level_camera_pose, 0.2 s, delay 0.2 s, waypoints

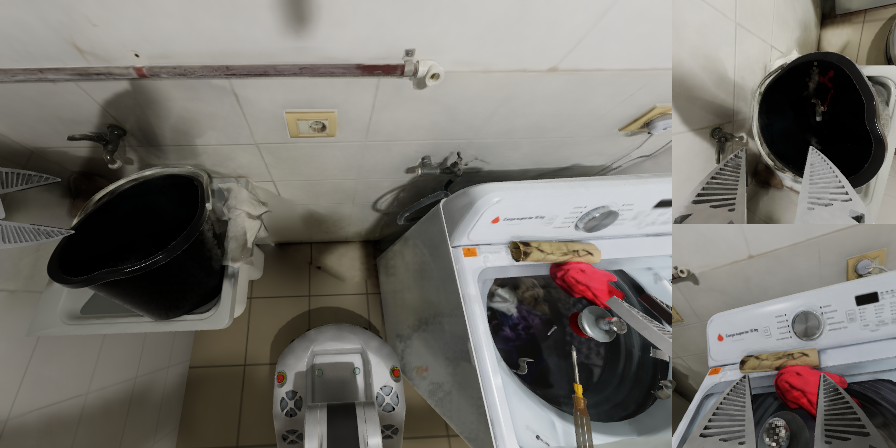R 572 455 19, -20 49 85, 97 24 9, 89. L -468 357 166, -12 88 45, 13 47 -88, 78. Camera 560, 1 93 36, 100 -1 0
R643614255480549585597524509089 L383589291488588545513547412078

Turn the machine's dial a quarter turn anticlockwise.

R649614275485548586581556483091 L383589291488589545513546412080
